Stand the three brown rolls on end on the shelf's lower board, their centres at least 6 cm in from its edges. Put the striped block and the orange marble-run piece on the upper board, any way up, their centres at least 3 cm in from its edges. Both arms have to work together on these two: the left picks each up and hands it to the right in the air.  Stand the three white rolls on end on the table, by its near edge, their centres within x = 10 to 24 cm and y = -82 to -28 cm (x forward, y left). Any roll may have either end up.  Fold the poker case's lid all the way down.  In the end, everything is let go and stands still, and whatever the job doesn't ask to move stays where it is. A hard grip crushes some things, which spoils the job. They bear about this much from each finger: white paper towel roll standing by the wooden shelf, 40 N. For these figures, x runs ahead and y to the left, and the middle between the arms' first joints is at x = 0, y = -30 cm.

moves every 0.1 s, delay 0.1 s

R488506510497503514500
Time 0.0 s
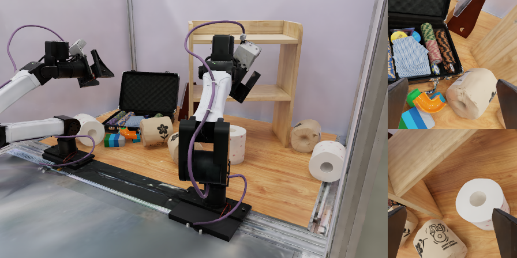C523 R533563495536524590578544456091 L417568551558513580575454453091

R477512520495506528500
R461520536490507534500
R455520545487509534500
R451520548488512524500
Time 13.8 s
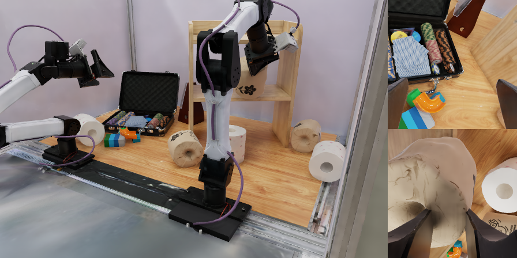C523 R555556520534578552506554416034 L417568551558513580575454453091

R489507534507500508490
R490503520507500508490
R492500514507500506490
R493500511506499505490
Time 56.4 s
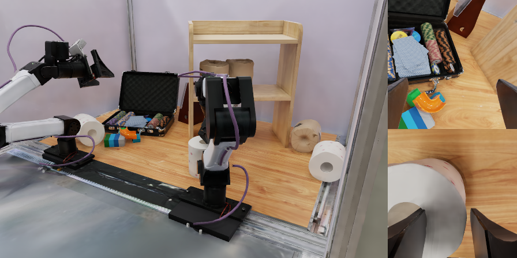C523 R522611488527579556587505451046 L417568551558513580575454453091

R504463499504507502510
R502456506507510507510
R517470515514521511513
R531490520519530515506
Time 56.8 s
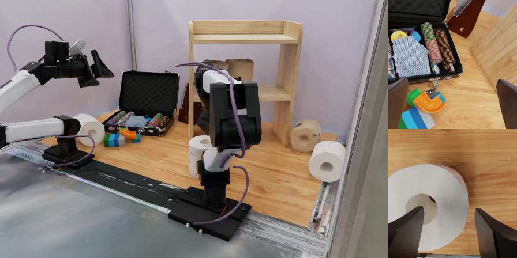C523 R523601489528575560585510448056 L417568551558513580575454453091

R556503518521536510511
R570506518523536505507
R581502514524534497512
R588496512525531492507
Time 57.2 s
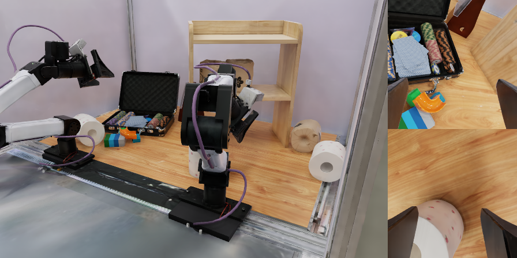C523 R541604491545570555558523422068 L417568551558513580575454453091

R590492506526528487511
R592490501527526485506
R588488495529524484505
R585484490532522483500
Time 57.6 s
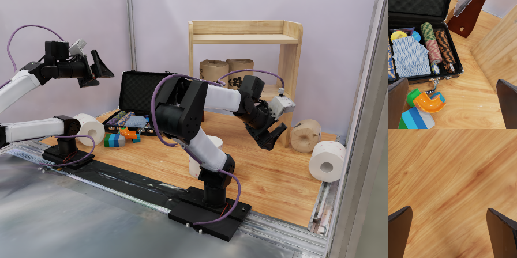C523 R571608486572554544526538411080 L417568551558513580575454453091

R576479485532518481500
R569475482533516479500
R556474479531512479500
R548474477530510479500
